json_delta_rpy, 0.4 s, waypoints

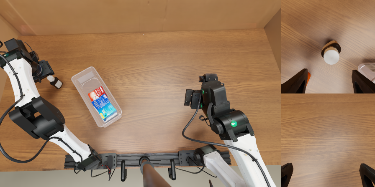R 257 -213 243, 67 -3 -74, -5 -100 -1, 94. L 397 480 157, 20 13 -97, 51 -86 -1, 61. Camera 23 29 900, 34 -1 -94, -3 -100 -1

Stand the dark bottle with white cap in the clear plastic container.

{"right": {"position": {"x": -4.3, "y": -35.5, "z": -8.4}, "rotation": {"roll": -0.8, "pitch": 2.3, "yaw": 3.1}, "grip": 1.00}, "left": {"rotation": {"roll": 0.1, "pitch": 0.1, "yaw": 0.0}, "grip": 0.63}}
